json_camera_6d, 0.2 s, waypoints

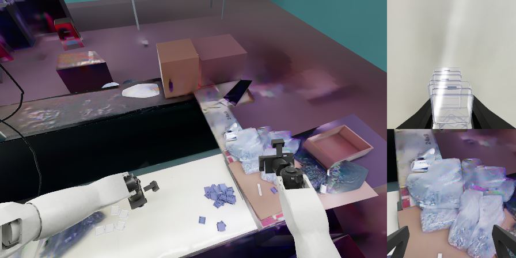R 339 121 834, 7 -23 97, 99 -10 -10, 89. L -256 347 908, 0 63 78, 48 68 -55, 37. Base. Camera 980, 0 -63 -77
{"right": {"position": [0.339, 0.121, 0.834], "rotation": [-0.122, -0.968, -0.219, 0.990, -0.102, -0.099], "gripper": 0.089}, "left": {"position": [-0.256, 0.347, 0.908], "rotation": [0.877, -0.371, 0.304, 0.480, 0.682, -0.552], "gripper": 0.037}, "base": [0.000, 0.000, 0.000]}

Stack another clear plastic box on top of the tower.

{"right": {"position": [0.339, 0.121, 0.834], "rotation": [-0.122, -0.968, -0.219, 0.990, -0.102, -0.099], "gripper": 0.089}, "left": {"position": [-0.259, 0.346, 0.908], "rotation": [0.874, -0.379, 0.304, 0.485, 0.685, -0.543], "gripper": 0.032}, "base": [0.000, 0.000, 0.000]}
